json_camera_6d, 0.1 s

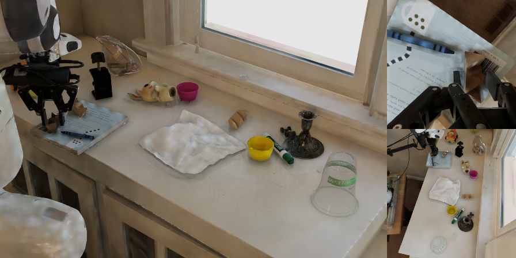R -338 -22 1266, 0 84 54, -100 0 -1, 38. Camera 696, 0 -84 -54
{"arm": {"position": [-0.338, -0.022, 1.266], "rotation": [0.008, 0.542, -0.841, -1.000, 0.001, -0.009], "gripper": 0.038}}

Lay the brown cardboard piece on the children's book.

{"arm": {"position": [-0.338, -0.028, 1.262], "rotation": [0.008, 0.538, -0.843, -1.000, 0.001, -0.009], "gripper": 0.039}}
